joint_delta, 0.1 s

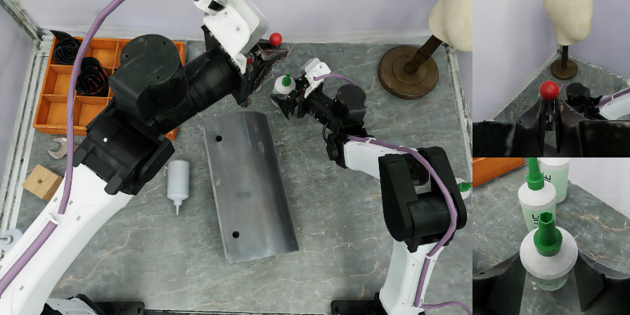R joints 10 128 66 52 -35 -8, 535 -115 72, 69 71 -15, 72 -70 0, 50. L joints -37 98 105 -7 17 2, 399 -54 443, 58 -81 -1, -81 -58 -3, 9. Camera 116 2 866, 29 0 -96, -1 -100 0

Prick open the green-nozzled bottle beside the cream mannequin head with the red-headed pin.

R507513496500506499458 L500500500500500500491
